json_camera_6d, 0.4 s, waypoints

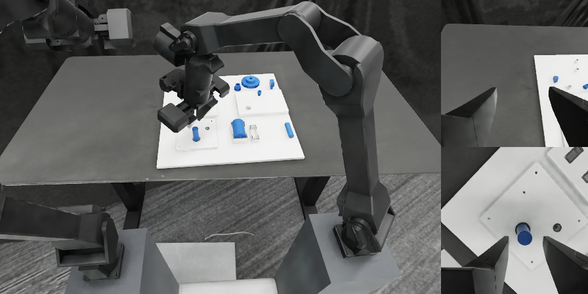R -67 -66 647, -15 54 83, 64 -59 50, 32. L -253 -218 529, -4 -14 99, 100 -6 3, 49. Camera 533, -1 -65 -76
{"right": {"position": [-0.067, -0.066, 0.647], "rotation": [-0.756, -0.601, 0.258, 0.637, -0.586, 0.501], "gripper": 0.032}, "left": {"position": [-0.253, -0.218, 0.529], "rotation": [-0.060, -0.988, -0.140, 0.997, -0.065, 0.031], "gripper": 0.049}}

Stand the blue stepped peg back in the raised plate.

{"right": {"position": [-0.067, -0.046, 0.668], "rotation": [-0.760, -0.597, 0.256, 0.632, -0.588, 0.504], "gripper": 0.031}, "left": {"position": [-0.253, -0.218, 0.529], "rotation": [-0.060, -0.988, -0.140, 0.997, -0.066, 0.032], "gripper": 0.050}}
